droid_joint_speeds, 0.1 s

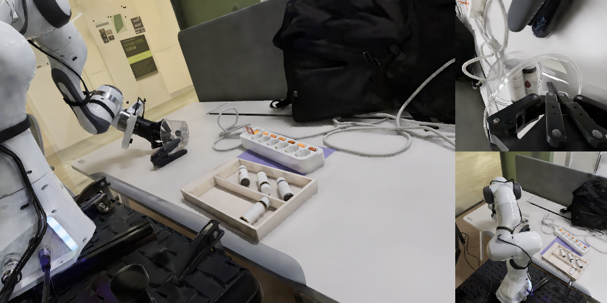R joints 51 57 0 -90 -59 118 53, 517 367 21, 50 -59 -64, -41 48 -77, 0. Camera -19 -620 373, 56 73 -38, 68 -67 -29

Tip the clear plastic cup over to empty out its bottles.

[-0.02, 0.00, 0.03, -0.01, -0.02, -0.01, 0.01, 1.00]
